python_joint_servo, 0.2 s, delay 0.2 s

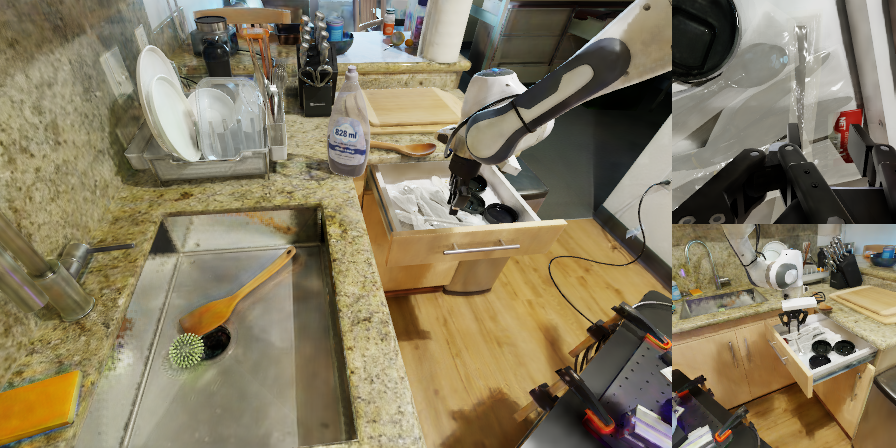R joints -5 34 2 -111 -3 145 -48, 612 -42 122, -2 -1 -100, -71 70 1, 40. Camera 262 617 680, 58 -44 -68, -59 -81 2
arm.servo_j([-0.091, 0.600, 0.027, -1.942, -0.052, 2.525, -0.836])
arm.gripper.move(0.040)

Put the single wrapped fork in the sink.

arm.servo_j([-0.106, 0.645, 0.039, -1.905, -0.041, 2.552, -0.858])
